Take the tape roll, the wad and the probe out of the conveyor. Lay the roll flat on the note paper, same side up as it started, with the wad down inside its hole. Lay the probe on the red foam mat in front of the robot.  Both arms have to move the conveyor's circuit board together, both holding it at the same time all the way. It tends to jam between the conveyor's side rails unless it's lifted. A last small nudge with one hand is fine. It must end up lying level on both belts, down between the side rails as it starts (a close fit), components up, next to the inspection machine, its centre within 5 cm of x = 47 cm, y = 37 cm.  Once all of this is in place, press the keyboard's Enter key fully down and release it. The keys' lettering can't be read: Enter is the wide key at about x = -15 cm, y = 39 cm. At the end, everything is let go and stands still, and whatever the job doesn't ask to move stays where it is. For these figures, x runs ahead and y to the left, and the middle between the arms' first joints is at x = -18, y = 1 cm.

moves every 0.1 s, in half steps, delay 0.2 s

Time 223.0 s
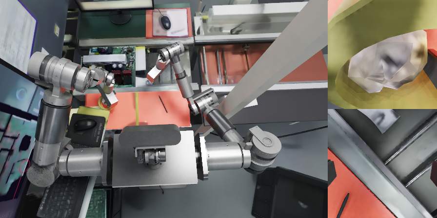C574 R483761379483597515562499578076e538735322 L403770338465593494557516419064e435625309

L427540455484482499490e495550540
L430534462488482499490e496546536
L438528470492484499490e496542530
L445522477494488500490e496536524
L459516483498492500490e497528518
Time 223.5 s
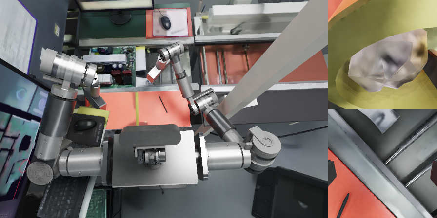C574 R483761379483597515562499578076e538735322 L385779328469592477570505428064e434636318

L475508490e497516510
L490504495e500508504
hold
hold
hold
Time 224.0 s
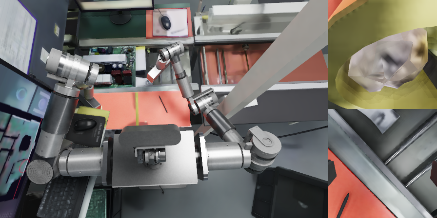C574 R483761379483597515562499578076e538735322 L379781325470592475572505431064e433640321

hold
L500500500498500500514
L500500500498500500512
L500500502500500500507
hold
hold
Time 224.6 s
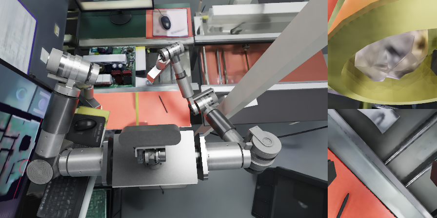C574 R483761379483597515562499578076e538735322 L379781325470592474572504431076e433640320

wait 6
L507480508e503484490
L520440525e502454470
L520428531e500446464
L511460523e499470478
L501490508
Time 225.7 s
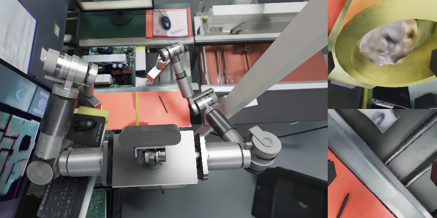C574 R483761379483597515562499578076e538735322 L382772328470592473572504431075e434636318

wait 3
L504498500e502500498
L510496501494504496500e502502500
L520492503489510489500e498502504
L530488506485514485500e494500504
L538482506481518479500e492500505
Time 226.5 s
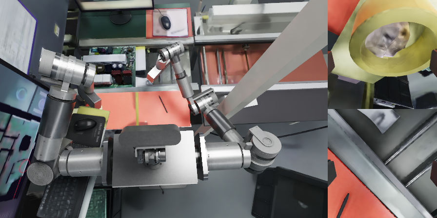C574 R483761379483597515562499578076e538735322 L386770329474592470569496427075e433633316

L546476507480520475500e490500507
L550468509478524471500e488500507
L556458510476528464500e485502509
L558450510476528462500e485502509
L560440508476530460500e485502509
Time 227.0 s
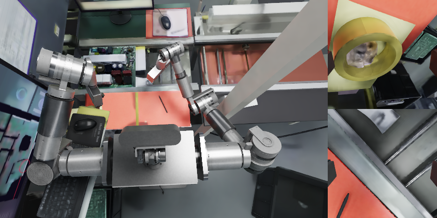C574 R483761379483597515562499578076e538735322 L400761330491588454544462419075e430634318

L558434508477532458500e485502509
L556424508477532454500e483504509
L552420505479532455500e483502509
L548416505483530455500e486502507
L542414505485528457500e488502507
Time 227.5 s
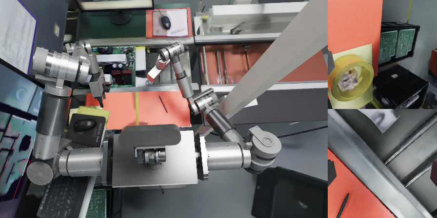C574 R483761379483597515562499578076e538735322 L414743331507577437502436423075e427634320

L534418502484524461500e488502507
L528424502486522463500e488504507
L522432501488518467500e490502507
L516444501492514473500e492502505
L510460501495510482500e494500504
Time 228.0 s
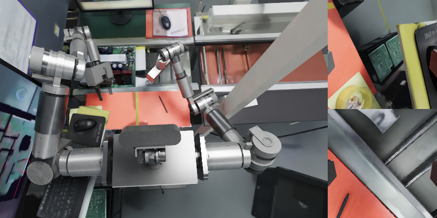C574 R483761379483597515562499578076e538735322 L423721330517562423461433437075e424635321

L506476500497506490500e496500502
L502492500e498500502
hold
hold
hold
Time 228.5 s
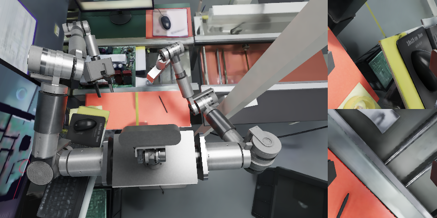C574 R483761379483597515562499578076e538735322 L425716331519558421452435441075e423634321

hold
L500500494500504500500e502496496
L500502472500512496500e507484486
L502502444501524490500e514468473
L499502414499536486500e519454459
L493500389495550482500e523444445
L484496369493564480500e526438434
L471494358489576477500e527434424
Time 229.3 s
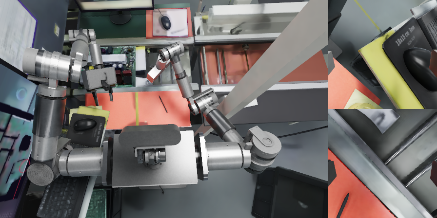C574 R483761379483597515562499578076e538735322 L423717313502556417431441458075e427626313

L455492359486586473500e527436416
L440492370482594473500e528440412
L431492389480596475500e524446409
L427494413477594477500e522454413
L432494438475588480500e519464419
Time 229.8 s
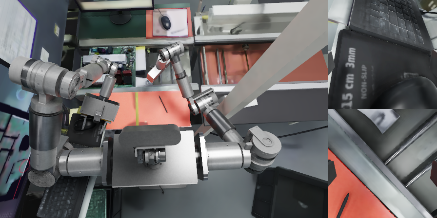C574 R483761379483597515562499578076e538735322 L406716277445549433417464542075e433611293

L443496458477576485500e514474433
L459498475483556491500e511482449
L477498489488532495500e508490468
L490498495496512498500e503496486
hold
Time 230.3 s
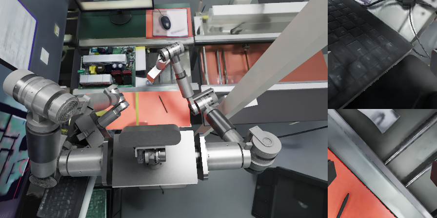C574 R483761379483597515562499578076e538735322 L396716270422548460447482583075e436605280

hold
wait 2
L484514493e501506514
L455540477e500516536
L452540469e499520542
L475518478e500512524
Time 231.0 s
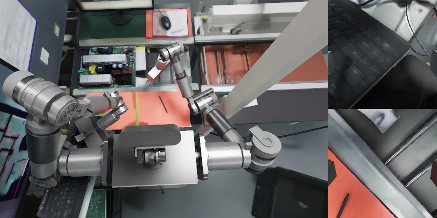C574 R483761379483597515562499578076e538735322 L390721267422549462448481583075e436605280

L494502494
hold
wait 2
L500504500e501504508
L500510500e501508518
L500510500e501510520
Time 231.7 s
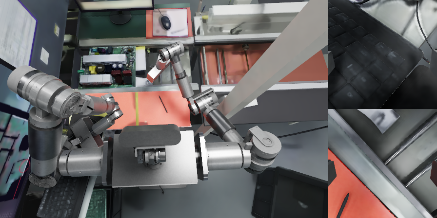C574 R483761379483597515562499578076e538735322 L388722265422548461447482583075e436607285

L500506500e499506512
hold
hold
hold
hold
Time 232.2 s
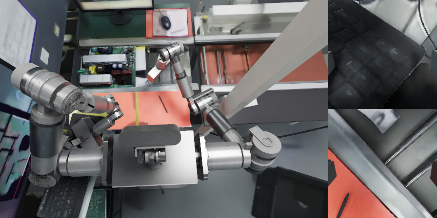C574 R483761379483597515562499578076e538735322 L388723265422548461447482583075e436608286

Le500502502
L500502500e500502504
Le502504504
Le502502504
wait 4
L515484509e503492484
L543452525e503476446
L550446529e504474436
L529474518e504486464
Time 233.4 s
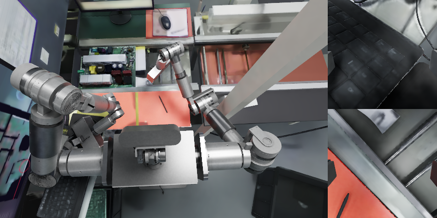C574 R483761379483597515562499578076e538735322 L393718268421547460447483583075e436607284

L508496504
hold
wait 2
L482514493e499506514
L453540479e499516540
L450542471e499520544
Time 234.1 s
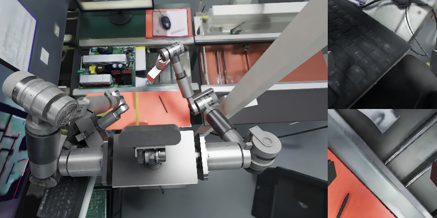C574 R483761379483597515562499578076e538735322 L394717269422549461447482583075e436605279

L475518478e500512526
L495502492
hold
hold
hold
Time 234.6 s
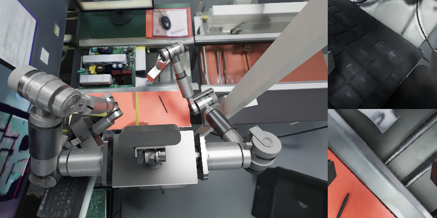C574 R483761379483597515562499578076e538735322 L388722265422548461447482583075e436607285

L500504502e499504510
L500512502e499512522
L500514500e500514526
L500508498e501508514
hold
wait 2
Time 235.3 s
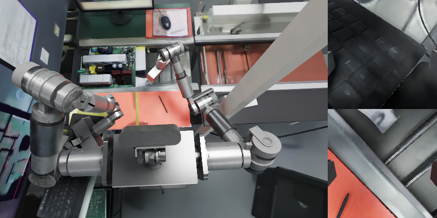C574 R483761379483597515562499578076e538735322 L388724265421548461448483583075e436607285

hold
L515484511e501490482
L544450527e504474442
L552442529e504470432
L527472518e502484462
L506496504
hold
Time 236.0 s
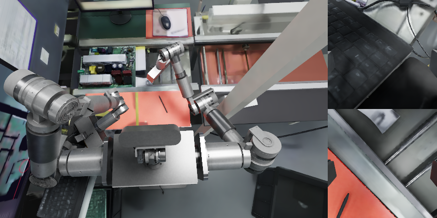C574 R483761379483597515562499578076e538735322 L395716270422548461448482583075e436605279

hold
hold
hold
hold
hold
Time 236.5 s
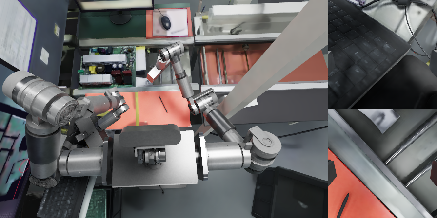C574 R483761379483597515562499578076e538735322 L395716270422548461448482583075e436604278

hold
hold
hold
hold
hold
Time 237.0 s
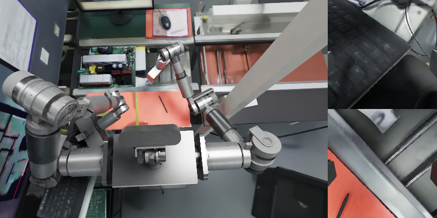C574 R483761379483597515562499578076e538735322 L395716270422548461448482583075e436604278

hold
hold
hold
hold
hold
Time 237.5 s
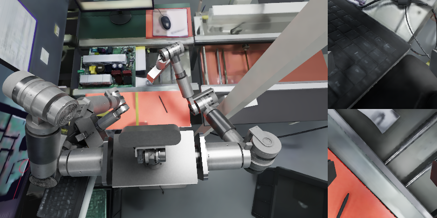C574 R483761379483597515562499578076e538735322 L395716270422548461448482583075e436604278

done
